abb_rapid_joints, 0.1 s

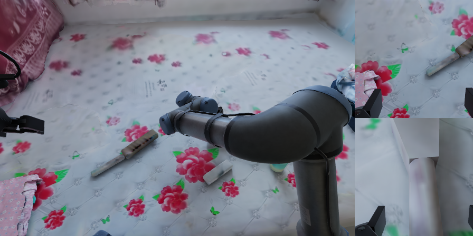R joints -61 -123 -92 -88 61 142, 570 -287 37, -19 -65 -73, -96 27 1, 88. L joints -44 -53 -110 -85 71 41, 368 368 413, 47 1 -88, 1 -100 0, 87. Camera -6 9 841, 67 -8 -74, -10 -99 2
T_ROB_R: MoveAbsJ [-61.0,-123.1,-92.4,-87.6,61.4,142.4], vmax, fine, tool0;
T_ROB_R: g_MoveTo 87.6;
T_ROB_L: MoveAbsJ [-44.5,-53.0,-110.4,-85.5,70.8,40.5], vmax, fine, tool0;
T_ROB_L: g_MoveTo 87.2;

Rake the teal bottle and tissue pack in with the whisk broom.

T_ROB_R: MoveAbsJ [-60.9,-121.9,-91.3,-89.7,61.5,142.5], vmax, fine, tool0;
